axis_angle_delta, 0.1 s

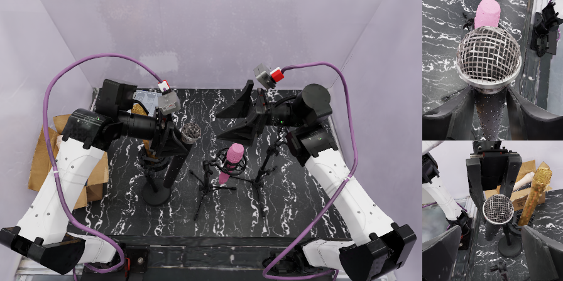R 257 -23 432, -2 100 8, 98 3 -21, 71. L 242 74 353, 9 -91 -41, -95 -20 23, 37. Camera -82 4 899, 53 0 -85, 1 -100 1

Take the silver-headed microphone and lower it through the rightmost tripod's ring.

right rotation: -0.37 0.93 -0.02 0.2; gripper: 7.2
left position: -0.9 -1.2 3.3; rotation: -0.64 -0.50 -0.59 7.6; gripper: 0.0
